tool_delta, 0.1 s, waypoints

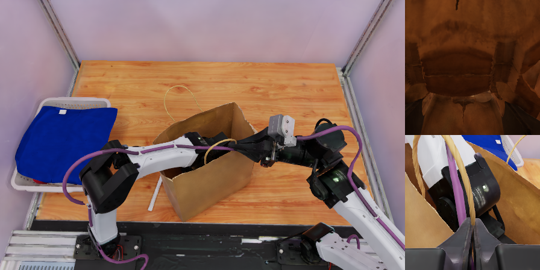R 73 611 337, -98 -4 20, 20 -18 96, 3. L -25 918 347, 9 100 0, 51 -5 -86, 62. Camera 959, 0 86 51, 100 0 0

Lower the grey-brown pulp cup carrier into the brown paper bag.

R500500500500500500497 L494501502500497500507
